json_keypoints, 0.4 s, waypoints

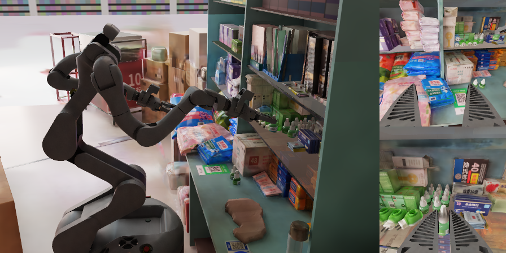R 751 -136 378, 92 15 -37, 16 -99 0, 25. L 339 261 303, 92 0 -39, -1 -100 -2, 119. Base. Camera 217 -1794 966, 8 94 -34, 100 -9 0
{"right": {"points": [640.5, -153.4, 422.4, 747.0, -113.6, 377.9, 754.2, -158.0, 378.1]}, "left": {"points": [228.6, 261.4, 349.9, 338.1, 191.6, 301.6, 340.2, 330.1, 304.9]}, "base": [0.0, 0.0, 0.000]}

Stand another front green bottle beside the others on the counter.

{"right": {"points": [583.3, -150.2, 410.0, 690.6, -114.3, 365.6, 696.4, -151.5, 365.7]}, "left": {"points": [228.5, 261.4, 349.9, 338.0, 191.5, 301.5, 340.1, 330.1, 304.8]}, "base": [-0.1, 0.0, 0.000]}
